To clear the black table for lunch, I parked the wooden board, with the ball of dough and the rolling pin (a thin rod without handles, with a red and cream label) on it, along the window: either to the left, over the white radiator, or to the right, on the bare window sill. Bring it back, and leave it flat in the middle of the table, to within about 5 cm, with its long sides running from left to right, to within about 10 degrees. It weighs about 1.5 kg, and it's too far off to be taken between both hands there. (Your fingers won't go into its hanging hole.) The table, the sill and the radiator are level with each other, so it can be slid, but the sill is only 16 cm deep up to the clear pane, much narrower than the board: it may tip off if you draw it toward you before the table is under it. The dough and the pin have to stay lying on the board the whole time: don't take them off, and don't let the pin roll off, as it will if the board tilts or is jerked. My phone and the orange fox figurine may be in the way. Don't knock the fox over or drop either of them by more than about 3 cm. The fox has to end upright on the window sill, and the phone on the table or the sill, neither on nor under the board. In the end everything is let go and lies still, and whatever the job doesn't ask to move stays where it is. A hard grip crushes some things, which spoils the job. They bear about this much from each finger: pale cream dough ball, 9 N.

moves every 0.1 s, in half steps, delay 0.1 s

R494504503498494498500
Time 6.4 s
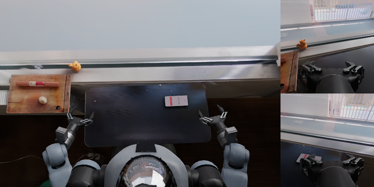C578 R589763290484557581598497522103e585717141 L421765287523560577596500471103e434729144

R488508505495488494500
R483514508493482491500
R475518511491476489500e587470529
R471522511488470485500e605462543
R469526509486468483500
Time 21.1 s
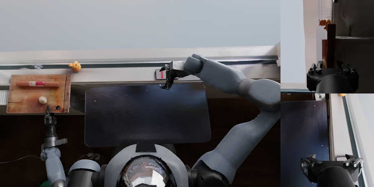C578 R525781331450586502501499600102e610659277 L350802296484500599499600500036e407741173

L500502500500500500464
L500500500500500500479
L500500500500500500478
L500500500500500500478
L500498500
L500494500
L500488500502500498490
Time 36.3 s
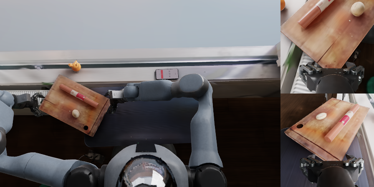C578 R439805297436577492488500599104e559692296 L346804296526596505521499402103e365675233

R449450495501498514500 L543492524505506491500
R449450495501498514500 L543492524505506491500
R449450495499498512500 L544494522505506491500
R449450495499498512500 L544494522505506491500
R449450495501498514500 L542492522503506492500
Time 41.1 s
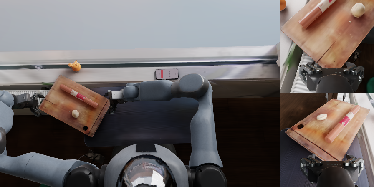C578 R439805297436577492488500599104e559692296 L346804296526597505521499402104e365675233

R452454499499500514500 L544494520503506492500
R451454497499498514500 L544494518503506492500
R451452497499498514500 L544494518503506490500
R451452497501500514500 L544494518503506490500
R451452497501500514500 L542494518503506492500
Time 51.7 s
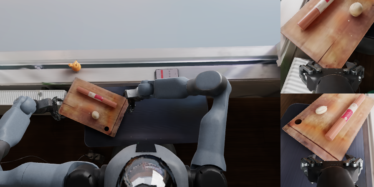C578 R470808298452587490480501598101e574682296 L376807291529596507524500403103e363674218

R443448496499498512500e498500500 L548472521505506491500
R441446496501498514500e502502500 L550472519505506491500
R443450494501498514500 L550472519503506490500
R443452494499496514500 L552476517503506490500
R443454496500496516500 L550478519505506489500
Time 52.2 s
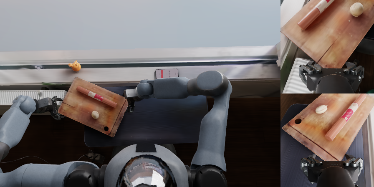C578 R470806298453588489480501598101e574682295 L376805291528596507525500403103e363674216

R441454498502498516500 L550478519505506489500
R441456496502498516500 L550480519505506489500
R441456496499498514500 L550482517505506489500
R443456496499498514500 L550482517505506489500
R443456496499498514500 L550482517505506489500
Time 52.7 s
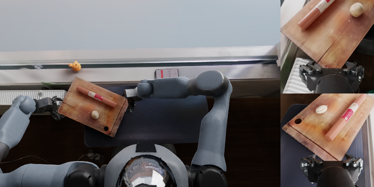C578 R470806298453587489480501598101e574682295 L376804291528596507525500403103e363675216

R443456496501498514500 L550482519505508489500
R443456496501498514500 L550482519505508489500
R443456496502498516500 L550482519503506490500
R441456496500496516500 L550482517503506490500
R441456498500496516500 L550482517503506490500
R441456498502498516500 L548482517505506489500
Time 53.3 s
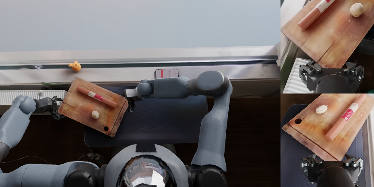C578 R470806298453587489480501598101e575682295 L376804291528596507525500403103e363675216

R441456496501498514500 L548482517505506489500
R441456496501498514500 L550482517505508489500
R443456496499498514500 L550482517505508489500
R443456496499498514500 L550482517505508489500
R441456496502498516500 L550482517505508489500
R445452498501496514500 L552478515505506489500
R451448497499496514500 L556476514503506490500
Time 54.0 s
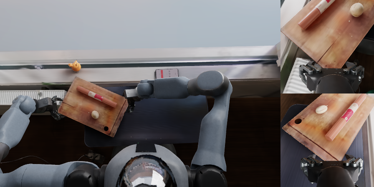C578 R470805298453587489480501598101e575681295 L376804291528596508525501403103e363675215

R460450498501494514500 L564478512503506490500
R464456498501494514500 L569480509505504489500
R472458497501492514500 L579480504505502489500
R480460498499492512500 L587480501503502490500
R488462499501492512500 L597478502505502489500
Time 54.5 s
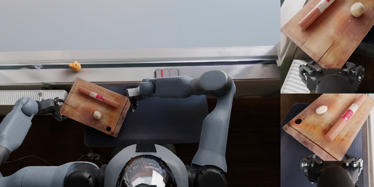C578 R475804299454588488477501597101e578679295 L382804289527596508529500404103e363675211

R492464501501490512500e523490494 L600476500505502489500
R498464498499490510500 L608476495505502489500
R498464500501490510500 L608476495505500489500
R500464500501490512500 L610476493505500487500
R502466498501490512500 L614476490505500487500
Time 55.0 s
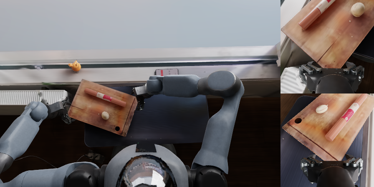C578 R487804300456589485471501596101e584676293 L394803285526596511535501406103e363677205

R502466496501488510500 L613478488503500488500
R499468494501488510500 L613478484503500488500
R497468494499488510500 L611478485503500488500
R499468492499488510500 L613478482503500488500
R499470494499488510500 L611476487505500487500
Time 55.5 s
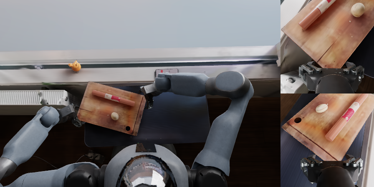C578 R500804302459590483464501593101e590672290 L409803280525596514542502409103e363677202

R499470492499488510500 L611474487503502488500
R499472492499488510500 L611476485503502488500
R499472494501488510500 L611476489505500487500
R497474492499488510500 L611476487503500488500
R497474490499488510500 L611474487503502488500
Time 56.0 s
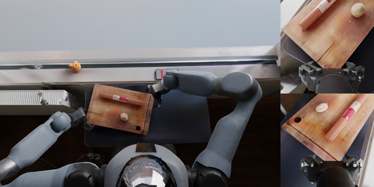C578 R513804303463591481457501590101e595669288 L423803276524596515549502413103e363676205

R497474492499488510500e519496490 L611472489505502487500
R499474490499488508500e519496490 L611472489505500487500
R495474492499488510500 L608474491505500489500
R493474493499488512500 L606474493505500489500
R495476490499488510500 L610472493505502487500
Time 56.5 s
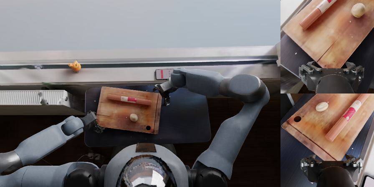C578 R526804305467592480451501587101e600667285 L438803272522596517555502416103e363675217

R495476488499488510500 L610472491505500487500
R495476490499488510500 L610472495505500487500
R497478492499488510500 L612470498507500487500
R493478495499488510500 L609468505509500487500e528500600
R491480491499490510500 L607468505509500485500e534502599
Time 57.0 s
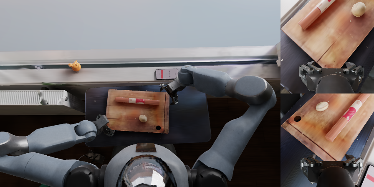C578 R539804306471593478444502583101e604665282 L453804267521596517560502420103e367676237

R483482490499490510500 L597468508509500487500
R477482488497490512500 L591470509507500487500
R471482489497492512500 L586470513509502485500
R467484489497494512500 L580470520511502485500e532504559
R457482488497494512500 L571472521509502487500e532496555
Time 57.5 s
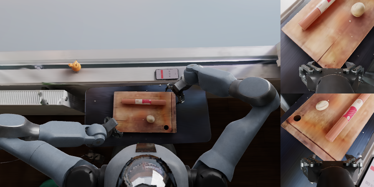C578 R547805307473594478440502580101e606665281 L463805263520596518563501422102e373678252

R450482487497496512500 L563472524509504487500
R446482487497496514500 L553472523509504487500
R444484488497496514500 L548474521509504487500
R449486489497496514500 L544478518509504487500e512494519
R453488491497496514500 L540482516509504487500e512492519
